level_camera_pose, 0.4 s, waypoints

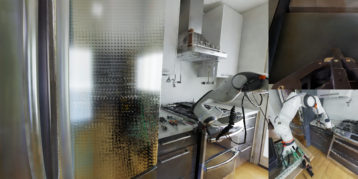R 601 504 1005, -22 84 49, -91 1 -42, 1. Camera 429, 0 9 100, 100 -3 0
R650626501478584549409501458001

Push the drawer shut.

R650628502477585548410500457000
